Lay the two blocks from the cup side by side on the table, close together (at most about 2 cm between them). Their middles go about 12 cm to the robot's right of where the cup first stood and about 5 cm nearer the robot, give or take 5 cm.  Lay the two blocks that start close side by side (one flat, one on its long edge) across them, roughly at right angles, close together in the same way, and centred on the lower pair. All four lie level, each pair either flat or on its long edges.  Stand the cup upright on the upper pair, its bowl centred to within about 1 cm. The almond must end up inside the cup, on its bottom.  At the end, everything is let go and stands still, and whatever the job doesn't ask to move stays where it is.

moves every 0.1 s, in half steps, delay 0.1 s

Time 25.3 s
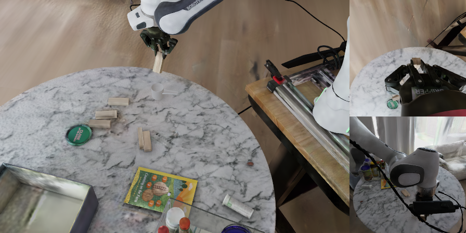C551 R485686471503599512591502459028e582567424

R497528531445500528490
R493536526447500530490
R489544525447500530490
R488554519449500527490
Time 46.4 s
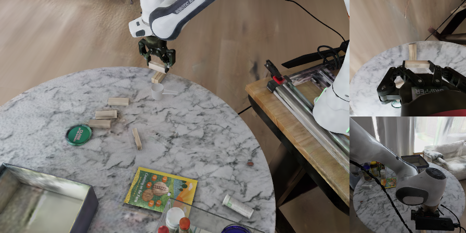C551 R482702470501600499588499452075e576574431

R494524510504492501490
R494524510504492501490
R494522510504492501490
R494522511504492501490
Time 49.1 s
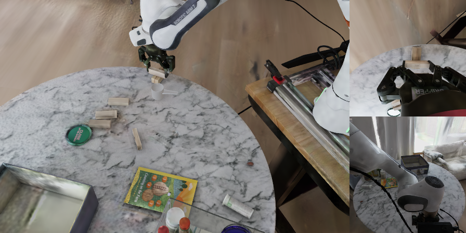C551 R481710472500600502590500457075e572579433

R499500496498506500513
R499500496498506500508
R503484495
R505470495
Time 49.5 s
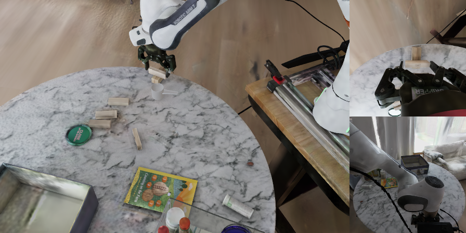C551 R481710472500600501589500455088e572579433

R507452492
R512436491498504498500
R511428467498512498500
R511426445497518497500
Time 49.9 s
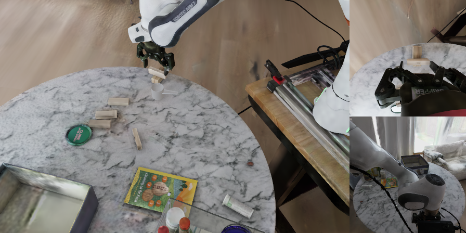C551 R479706472499600501588501453088e573578432

R507438421499522496500
R509452408499524496500
R510468404501526494500
R514478405501526494500
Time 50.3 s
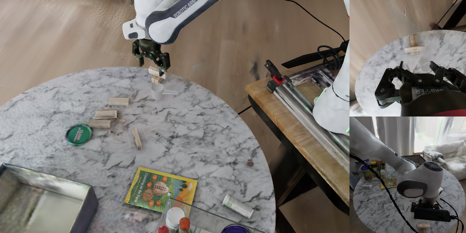C551 R476699461498600500583502444088e575574428

R516484411501526494500
R516484413501526496500
R516484415501526496500
R514484415501526496500
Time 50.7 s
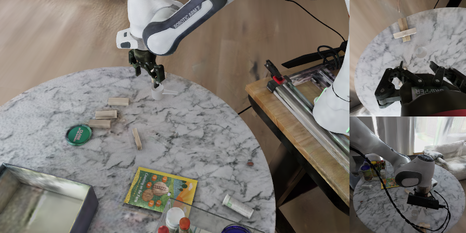C551 R473698446499600500575501433088e575574422

R514486415501526496500
R512486415501528496500
R509486416501528496500
R507486417501528496500
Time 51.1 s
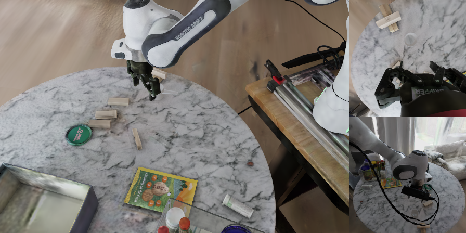C551 R472698432499600500565500424088e575574417

R503486418501526496500
R499488418501526496500
R495492419501526496500
R493498420501526496500
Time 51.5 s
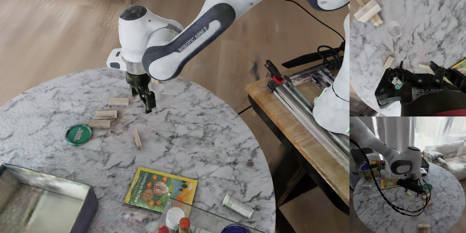C551 R471697418499600500554500416088e575574412

R491508420503526495500
R489516422503526495500
R493514446503520495500
R493522459503518495500
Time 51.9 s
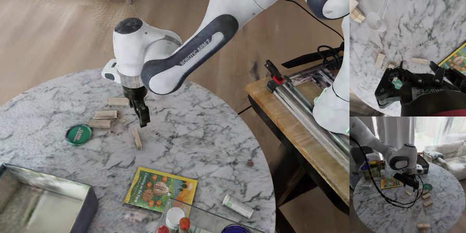C551 R469698405499600499543500410088e575576407

R494526471503516495500
R495526475501516496500
R498524480501512496500
R499524488502508498500
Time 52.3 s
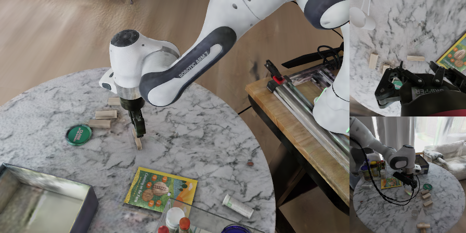C551 R468702399500600499535500406088e573579404

R501522496503506497500
R500520502
R498520502
R499520504
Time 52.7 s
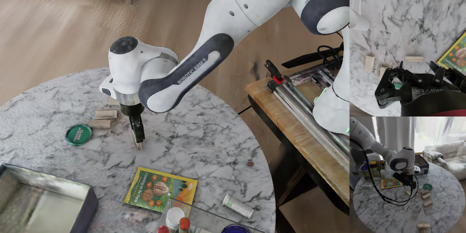C551 R468705397501600499532499405088e572581403

R498520502
R497520503502502502500
R497514503
R497508503
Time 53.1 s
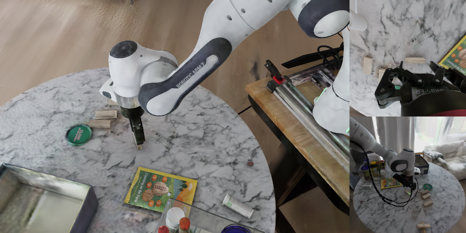C551 R468708397501600500532499405088e571583403

hold
hold
hold
hold
